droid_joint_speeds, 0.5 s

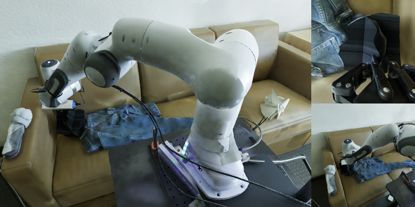R joints 45 86 -8 -52 6 148 50, 603 496 170, 18 7 -98, 20 97 11, 18. Camera -319 281 918, 72 -24 -65, -32 -95 0

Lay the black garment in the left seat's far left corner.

[0.02, -0.22, 0.01, -0.33, 0.01, 0.11, -0.02, 0.12]
